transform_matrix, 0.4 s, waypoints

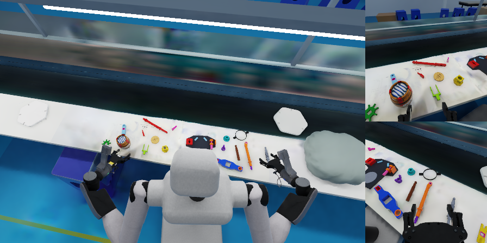R 252 -428 170, 73 31 -60, 38 -92 -1, 70. L 264 429 177, 75 -31 -58, -38 -93 1, 70. Camera -113 34 1297, 47 3 -88, 2 -100 -2
right matrix: 0.559 0.385 0.734 0.252 0.223 -0.923 0.314 -0.428 0.799 -0.012 -0.602 0.170; gripper: 0.070
left matrix: 0.537 -0.376 0.755 0.264 -0.213 -0.927 -0.310 0.429 0.816 0.005 -0.578 0.177; gripper: 0.070

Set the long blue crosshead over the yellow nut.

right matrix: 0.552 0.442 0.707 0.251 0.275 -0.897 0.347 -0.419 0.787 0.003 -0.616 0.161; gripper: 0.046
